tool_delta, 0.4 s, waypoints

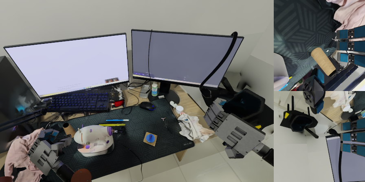R 409 516 355, 67 36 65, 41 55 -73, 72, tips -99 -54 143, -120 -142 145, -93 -158 142, -66 -175 139. L -412 654 366, 11 70 71, -99 6 10, 54, tips -100 62 138, -108 130 141, -79 143 138, -50 154 133. Base. Camera 743, -1 66 75, 100 1 0

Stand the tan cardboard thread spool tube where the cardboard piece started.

R500500500500500500502t500500500i500501500m500500500r500500500 L494500502496497492501t500500500i500500500m500500500 B500500500
